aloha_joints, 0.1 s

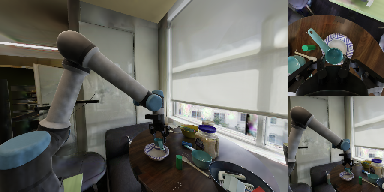R joints -188 -70 107 -124 -100 148, 553 15 90, -8 -17 -98, -42 90 -12, 58. Camera 219 -458 401, 44 89 -7, 90 -44 -1
[-3.278, -1.223, 1.864, -2.158, -1.751, 2.577, 0.68]

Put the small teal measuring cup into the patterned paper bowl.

[-3.284, -1.219, 1.922, -2.223, -1.750, 2.573, 0.40]
